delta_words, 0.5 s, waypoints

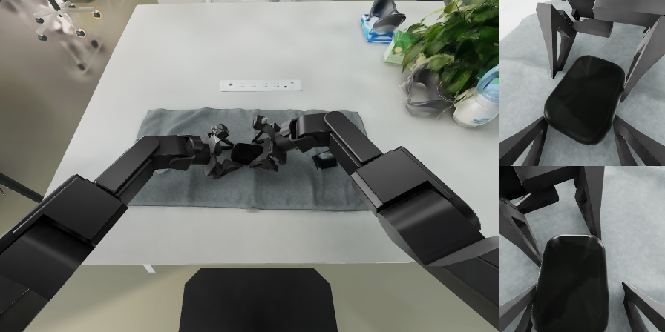R 10 537 346, -77 64 5, 10 6 99, 83. L -45 539 338, 80 54 26, 31 0 -95, 68. Base. Camera 557, -1 87 49, 100 1 0

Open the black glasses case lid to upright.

R right 1 up 15 away 3 tipright 1 close 1 L right 1 up 1 near 2 tipaway 0 close 10
